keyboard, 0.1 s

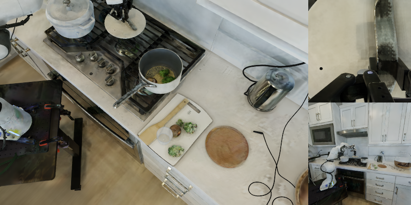R -139 772 840, 8 99 11, 68 -13 72, 23. Camera 955, 0 90 45, 100 0 0

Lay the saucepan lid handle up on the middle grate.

> f14 w1 x23
